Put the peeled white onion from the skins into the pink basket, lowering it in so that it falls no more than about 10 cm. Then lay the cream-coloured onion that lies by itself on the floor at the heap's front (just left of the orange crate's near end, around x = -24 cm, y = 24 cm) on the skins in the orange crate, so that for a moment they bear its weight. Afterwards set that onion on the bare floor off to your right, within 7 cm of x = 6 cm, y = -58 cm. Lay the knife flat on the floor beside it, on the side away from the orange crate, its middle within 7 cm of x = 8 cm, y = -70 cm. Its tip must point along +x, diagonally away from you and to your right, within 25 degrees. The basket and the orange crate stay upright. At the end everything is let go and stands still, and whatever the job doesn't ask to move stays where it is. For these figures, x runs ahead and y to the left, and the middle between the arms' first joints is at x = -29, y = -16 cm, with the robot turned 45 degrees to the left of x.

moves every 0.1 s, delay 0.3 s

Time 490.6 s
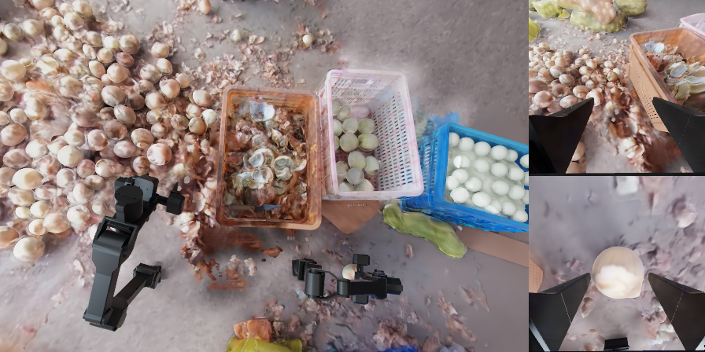C576 R634775198517599498487500401084 L452701286524564573595499470086

R499479529498480496500
R498479528499480496500
R495480528499481496500
R494480528499481496500
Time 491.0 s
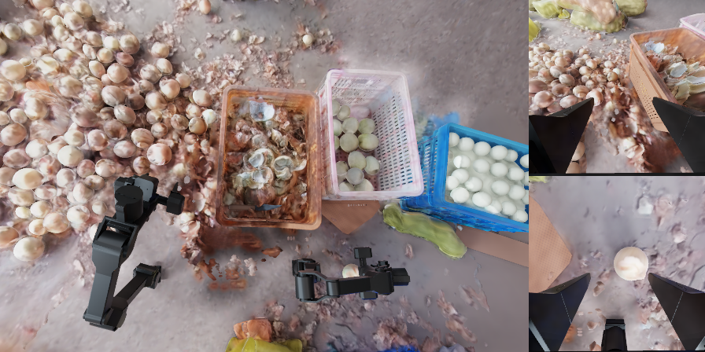C576 R633762208522598500510498401084 L452701286524564573595499470086

R493480528499481496500
R493479527500481495500
R491480527500480495500
R489479527500480496500
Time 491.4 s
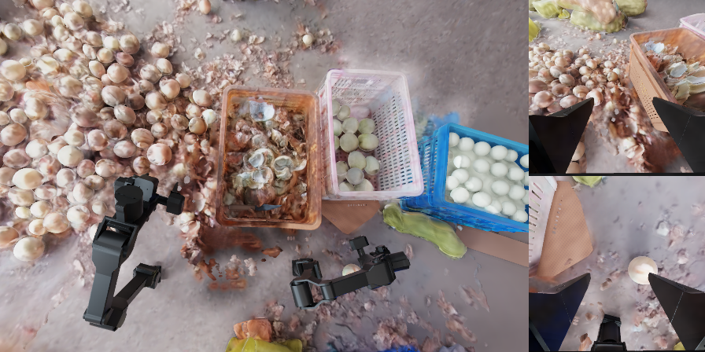C576 R631754220527596506536495407084 L452701286524564573595499470086

R487480526500481496500
R486480525500481496500
R485480525500481496500
R484479524501481496500
